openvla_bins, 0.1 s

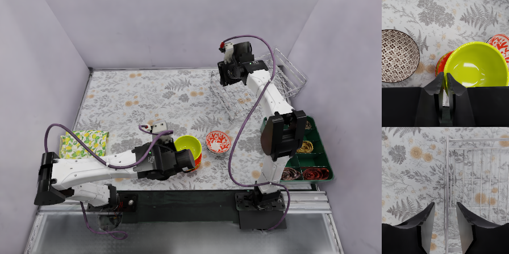R 153 -211 900, -29 -22 93, 91 -36 20, 33. L -71 85 754, 2 -39 92, 96 -26 -13, 5. Camera 888, -1 -48 -88

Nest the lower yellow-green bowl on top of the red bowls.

128 129 130 128 128 127 100 129 129 132 129 127 130 0
